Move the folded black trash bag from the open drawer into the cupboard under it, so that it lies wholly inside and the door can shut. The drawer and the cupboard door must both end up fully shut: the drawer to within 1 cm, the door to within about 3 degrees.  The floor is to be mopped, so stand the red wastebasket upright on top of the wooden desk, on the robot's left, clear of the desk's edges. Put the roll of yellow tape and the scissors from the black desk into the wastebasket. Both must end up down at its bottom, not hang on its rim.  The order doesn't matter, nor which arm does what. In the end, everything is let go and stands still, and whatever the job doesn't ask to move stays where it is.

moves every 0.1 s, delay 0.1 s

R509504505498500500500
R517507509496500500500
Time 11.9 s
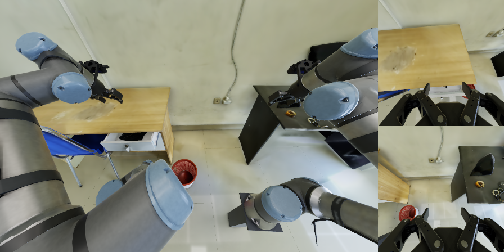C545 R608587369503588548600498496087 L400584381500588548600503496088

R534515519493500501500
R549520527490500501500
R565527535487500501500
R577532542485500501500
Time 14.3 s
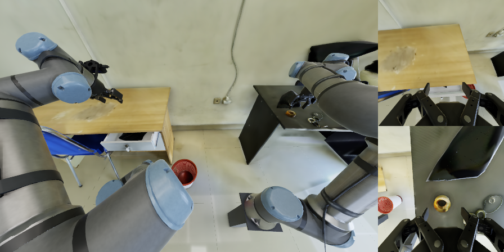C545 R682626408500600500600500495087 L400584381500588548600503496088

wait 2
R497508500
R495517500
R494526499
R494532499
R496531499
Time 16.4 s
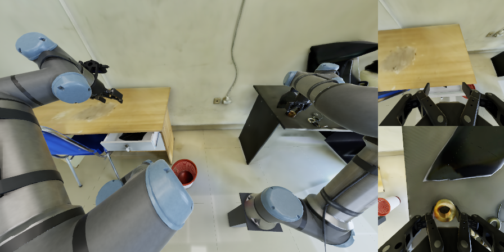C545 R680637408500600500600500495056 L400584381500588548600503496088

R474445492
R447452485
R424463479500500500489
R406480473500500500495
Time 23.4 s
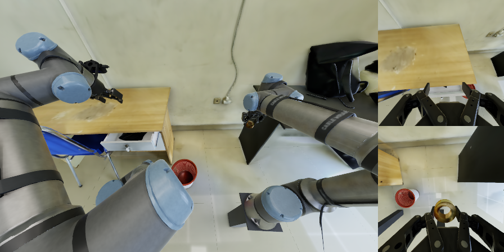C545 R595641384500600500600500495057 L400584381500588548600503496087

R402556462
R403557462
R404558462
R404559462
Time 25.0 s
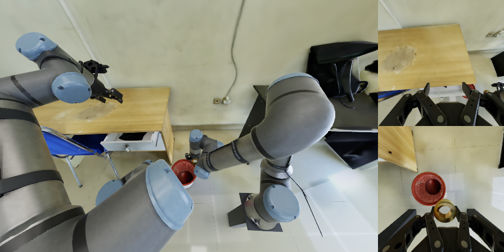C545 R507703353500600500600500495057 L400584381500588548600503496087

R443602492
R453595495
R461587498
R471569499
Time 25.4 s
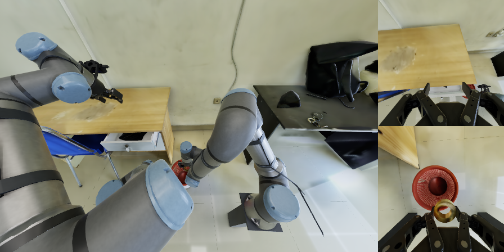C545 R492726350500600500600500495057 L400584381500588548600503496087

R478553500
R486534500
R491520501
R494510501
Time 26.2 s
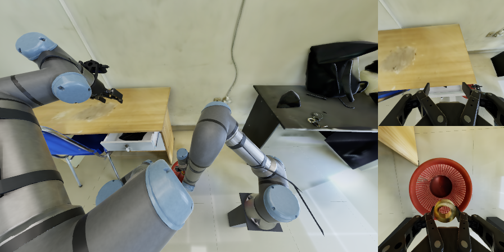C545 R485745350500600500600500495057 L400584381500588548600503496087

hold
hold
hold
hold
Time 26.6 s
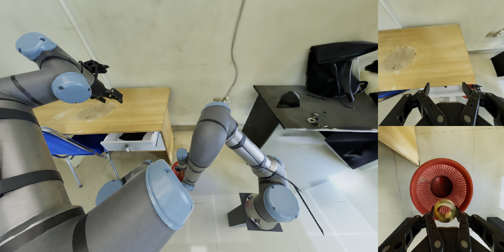C545 R484745350500600500600500495057 L400584381500588548600503496087

hold
R499509500
R498519500
R495538500
R493555500
R493573500
R494587499
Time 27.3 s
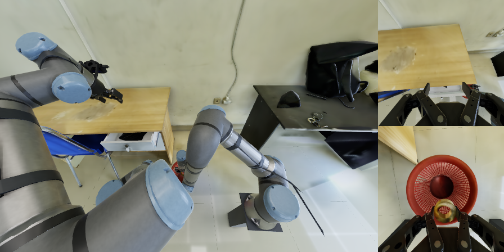C545 R483753350500600500600500495057 L400584381500588548600503496087

R496597499
R498603499
R499604499
R500604499
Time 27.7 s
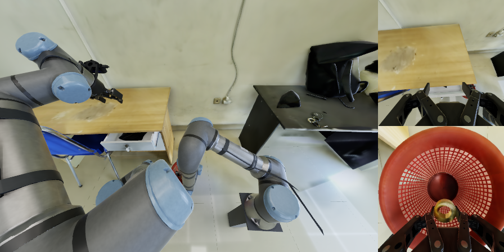C545 R482775350500600500600500495057 L400584381500588548600503496087

R500594499
R500584499
R501570499
R501559499
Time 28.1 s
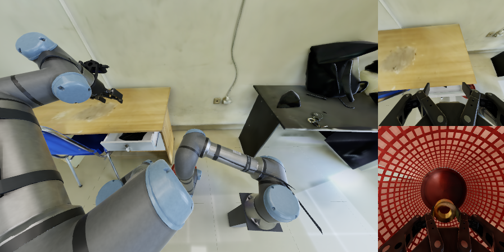C545 R482798350500600500600500495057 L400584381500588548600503496087

R500546500
R500537500
R500525500500500500514
R500515500500500500512
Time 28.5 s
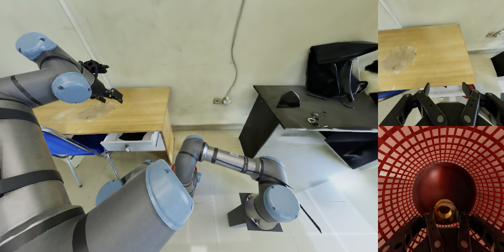C545 R482810350500600500600500495057 L400584381500588548600503496087

R500508500500500500512
R500504500500500500512
R500502500500500500507
hold
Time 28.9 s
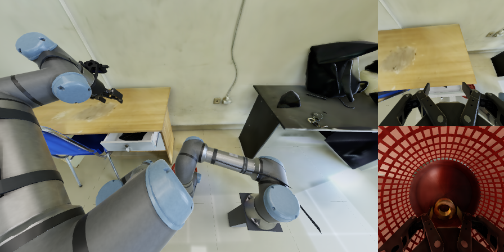C545 R482813350500600500600500495069 L400584381500588548600503496087

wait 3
R500489500
R500478500
R500457500
R498438501
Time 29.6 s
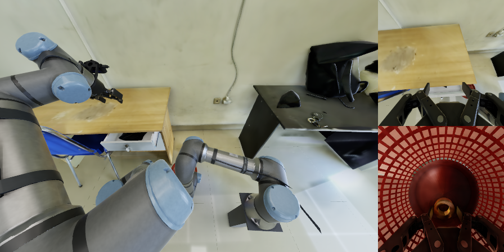C545 R482812350501600500600499495069 L400584381500588548600503496087

R498417501
R499401501
R499390500
R500384500
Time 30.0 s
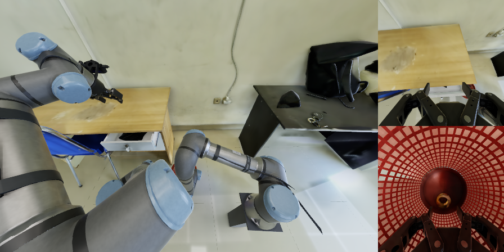C545 R482794350501600500600499495069 L400584381500588548600503496087

R501381500
R501379500
R506379500500500500519
R510379500500500500519
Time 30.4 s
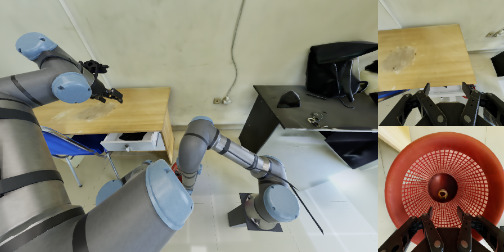C545 R482770350501600500600499495069 L400584381500588548600503496087

R519381499500500500519
R527382499500500501519
R535384499500500501505
R541386499
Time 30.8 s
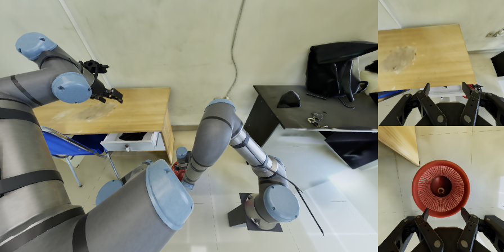C545 R485737350501600500600499495087 L400584381500588548600503496087

R550390501
R556393504
R565399508
R571404512
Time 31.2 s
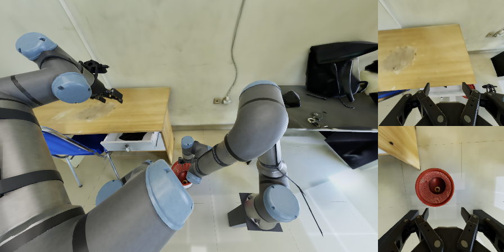C545 R494713350500600500600500495087 L400584381500588548600503496087

R579411515500499500500
R584416518
R589421521
R592426524500498500500
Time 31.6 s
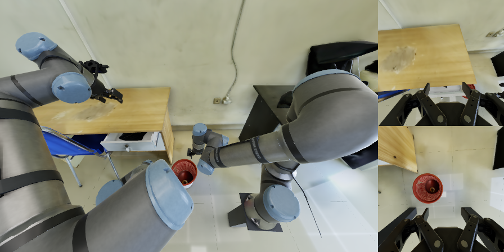C545 R514688354500600500600500496087 L400584381500588548600503496087

R595430526
R597433527
R598434528500498500500
R598435528
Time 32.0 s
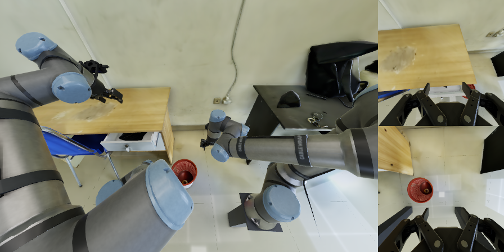C545 R537671360500600499600500497087 L400584381500588548600503496087

R598435528500498500500
R598435529
R598435529500498500500
R599435529
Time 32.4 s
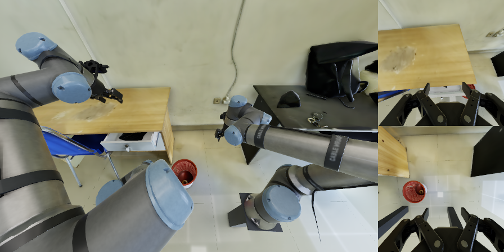C545 R560656368500600499600500499087 L400584381500588548600503496087

R599435528501498500500
R600436528501498500500
R602439526501498500500
R604442525500498500500
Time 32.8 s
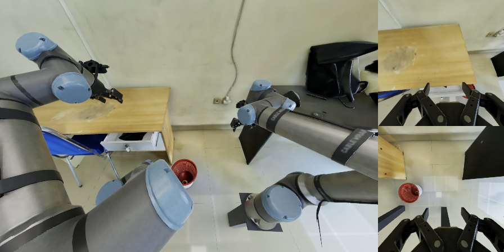C545 R581642374500600499600500500087 L400584381500588548600503496087

R608448522500498500500
R610453519500497500500
R613461516
R616466512
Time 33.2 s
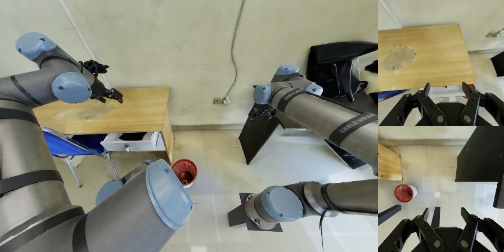C545 R609627381500600500600500502087 L400584381500588548600503496087

R618474509500498500500
R620480505500498500500
R621487502
R621493499500497500500
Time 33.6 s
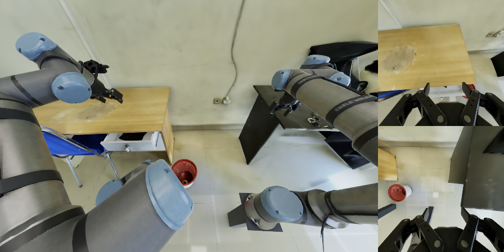C545 R634621383500600500600500504087 L400584381500588548600503496087

R621498496
R621501495
R622503494500497500500
R622504493
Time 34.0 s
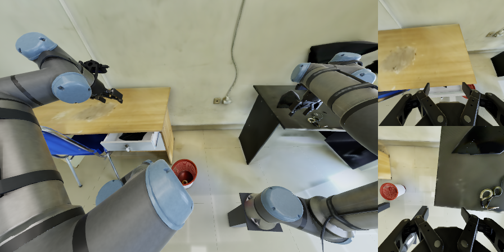C545 R662620383500600499600500506087 L400584381500588548600503496087

R620506493
R618508493500498500500
R600519496
R583530498
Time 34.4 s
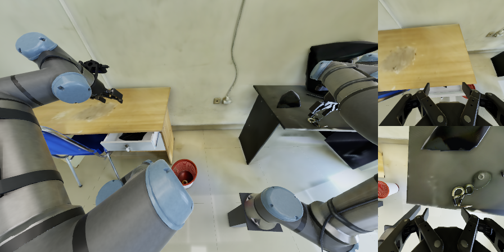C545 R691621382500600499600500508087 L400584381500588548600503496087

R558533500
R539532501
R523524501
R512515501
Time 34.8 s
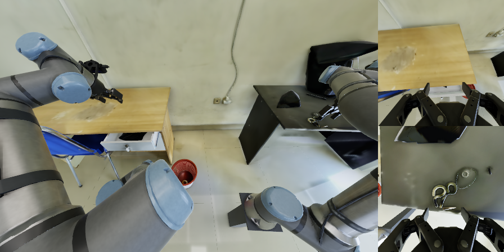C545 R710627381500600499600500509087 L400584381500588548600503496087

R506508500
R503504500
R501502499
R501501500
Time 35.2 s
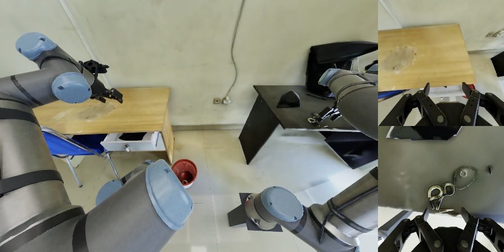C545 R713631382500600499600500509087 L400584381500588548600503496087

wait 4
R497506500500496500500
R495513499500494500500
R494519499500493500500
R494522500500494500500
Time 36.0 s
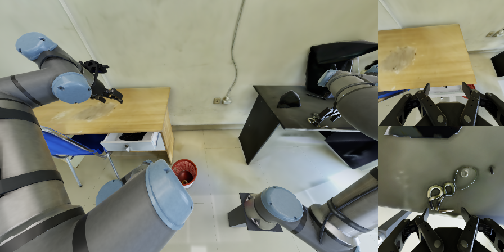C545 R713633382500600499599500511087 L400584381500588548600503496087

R496521500501496500500
R497520500
R498514500
R499509500
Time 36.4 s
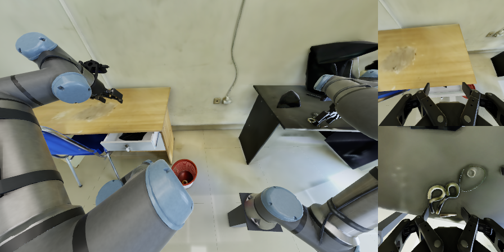C545 R712638381500600500599500515087 L400584381500588548600503496087

R499505500500500500475
R500502500500500500475
R500501500500500500475
hold
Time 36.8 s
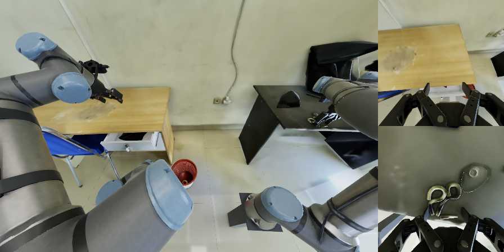C545 R712639381500600500599500515087 L400584381500588548600503496087

R499501500500500500486
R499501500500500500486
R498490499500500500486
R496480498
R484462498
R473445499
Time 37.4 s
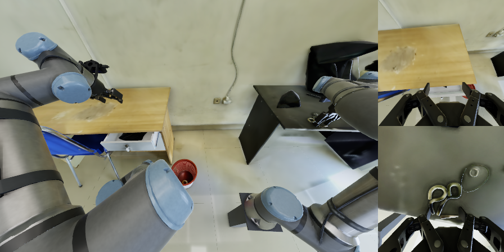C545 R711638381500600500599500515078 L400584381500588548600503496087

R447450502
R423459504
R404475506
R391488507
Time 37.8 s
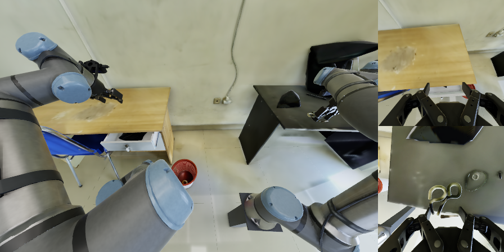C545 R703628382500600500599500515078 L400584381500588548600503496087

R384497508
R382501509
R380504509
R380505509
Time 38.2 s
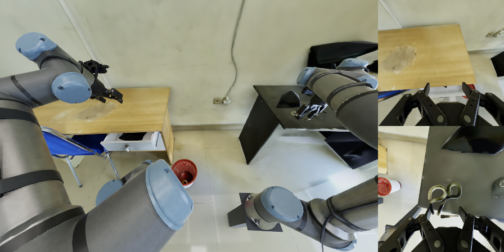C545 R677626384500600500599500515078 L400584381500588548600503496087

R380507507
R380509506
R380513503
R381517500
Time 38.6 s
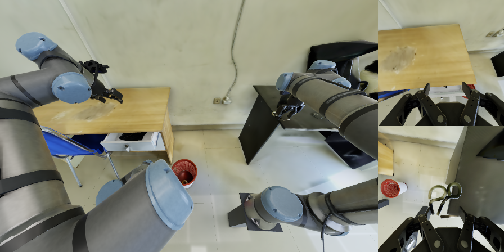C545 R648627386500600500599500515078 L400584381500588548600503496087

R382523495
R384528491
R386534486
R388539483
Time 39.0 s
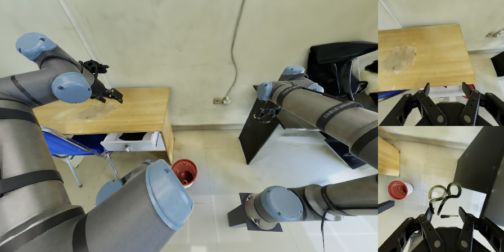C545 R616633387500600500599500515078 L400584381500588548600503496087

R391545478
R393550475
R396554471
R399557468
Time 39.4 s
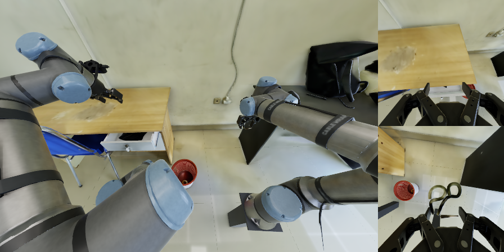C545 R589644382500600500599500515078 L400584381500588548600503496087

R400558467
R401559466
R402560465
R402561465
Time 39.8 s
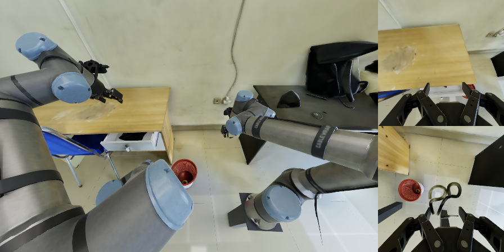C545 R564658375500600500599500515078 L400584381500588548600503496087

R402561465
R402562465
R403564465
R404566466
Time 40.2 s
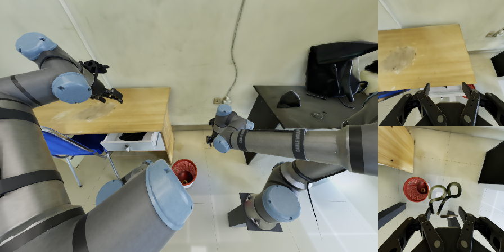C545 R541673367500600500599500515077 L400584381500588548600503496087

R407571469
R410575471
R415581474
R418586478
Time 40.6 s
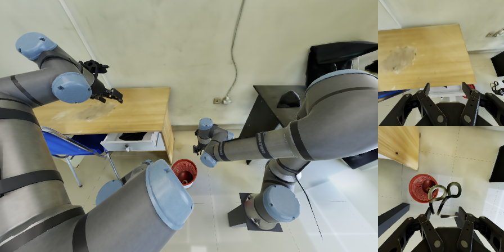C545 R518690360501600500599499515077 L400584381500588548600503496087

R424592481
R429597484
R437600488
R443603492
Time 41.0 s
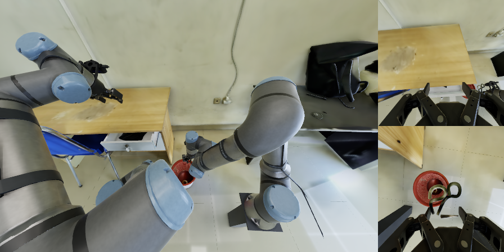C545 R499712356501600500599499515077 L400584381500588548600503496087

R453595495
R461587497
R471569498
R478553499
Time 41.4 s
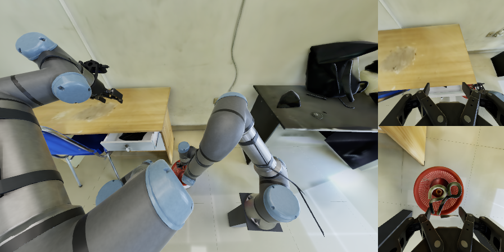C545 R487735354501600500599499515077 L400584381500588548600503496087

R486534500
R491520500
R495510500
R496505500
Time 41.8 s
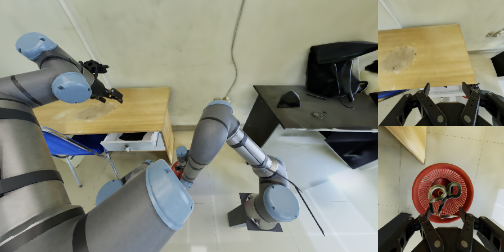C545 R484744354501600500599499515077 L400584381500588548600503496087

R497502500
R498500500
hold
hold
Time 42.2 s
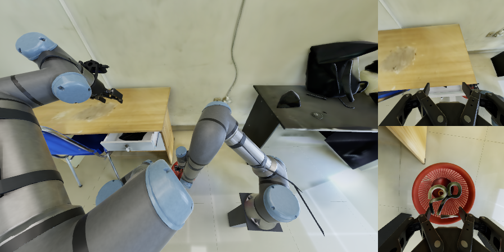C545 R483746354500600500599500515077 L400584381500588548600503496087

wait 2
R500508500
R500518500
R500537500
R501554500
R501572500
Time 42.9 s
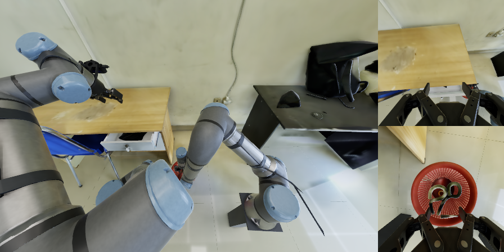C545 R483750354500600500599500515077 L400584381500588548600503496087

R501585500
R501595499
R502601499
R502602499
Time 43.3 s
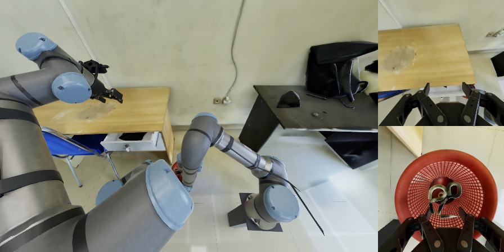C545 R483768354500600500599500515077 L400584381500588548600503496087

R502601499
R502591499
R502580499
R502567499
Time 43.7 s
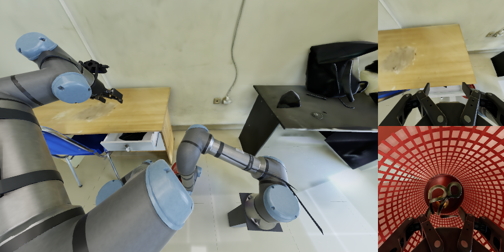C545 R482792354500600500599500515077 L400584381500588548600503496087

R502557499
R502546499
R502537499
R502525500500500500514
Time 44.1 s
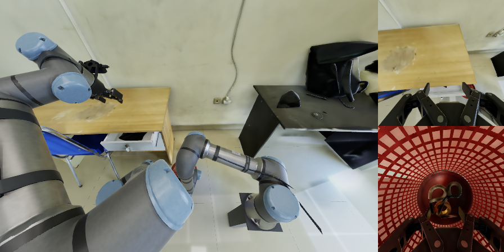C545 R483806354500600500599500515077 L400584381500588548600503496087

R502516500500500500510
R502509500500500500510
R502505500500500500510
R501503500500500500505
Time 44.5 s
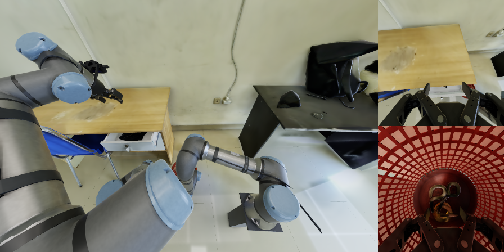C545 R483811354500600500599500515085 L400584381500588548600503496087

hold
hold
hold
hold
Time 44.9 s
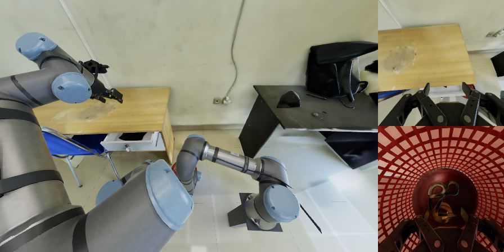C545 R483811354500600500599500515087 L400584381500588548600503496087

hold
R500488500
R500477500
R500455500
R499437500
R499418500
R499404500
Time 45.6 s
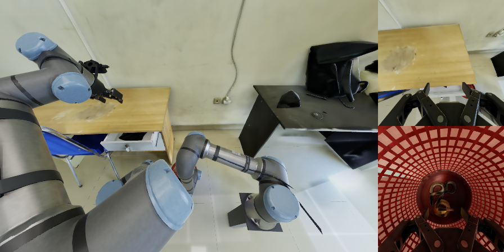C545 R483805354500600500599500515087 L400584381500588548600503496087

R499394500
R500389500
R501387500
R502386500
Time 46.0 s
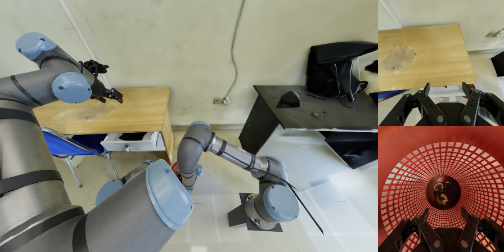C545 R483782354500600500599500515087 L400584381500588548600503496087

R510388504505493500460
R518390508509486499460
R528404513515478498460
R536418516520471497490
